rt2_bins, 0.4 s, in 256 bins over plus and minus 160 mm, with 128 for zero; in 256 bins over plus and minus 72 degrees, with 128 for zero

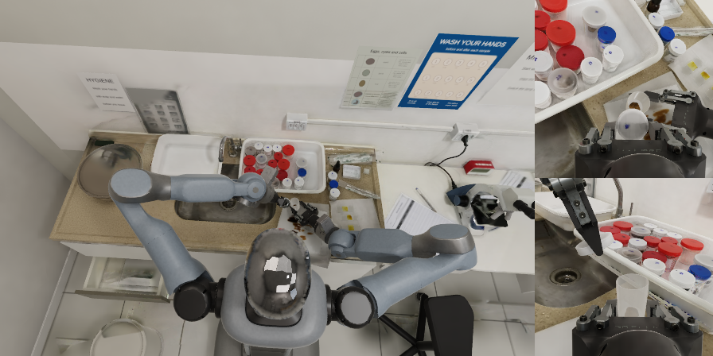R 435 -78 44, 69 56 -47, 67 -73 12, 37. L 405 -31 124, 23 -41 -88, -53 -82 24, 43. Camera -110 22 1268, 48 2 -88, 6 -100 1

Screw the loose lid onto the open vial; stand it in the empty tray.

0 121 147 137 102 123 167 209 128 128 128 128 128 128 197
